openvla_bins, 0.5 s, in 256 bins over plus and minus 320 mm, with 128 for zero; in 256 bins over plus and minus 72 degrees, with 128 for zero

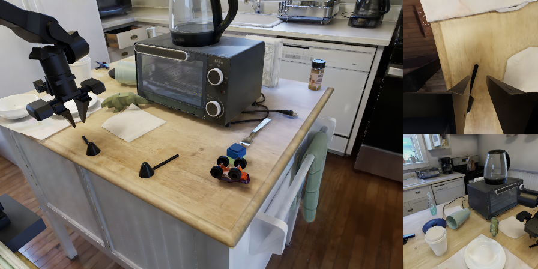R -337 -36 733, 6 80 60, 64 -49 60, 24. Camera 405, -4 -85 -53

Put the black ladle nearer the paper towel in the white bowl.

137 134 118 121 143 141 70
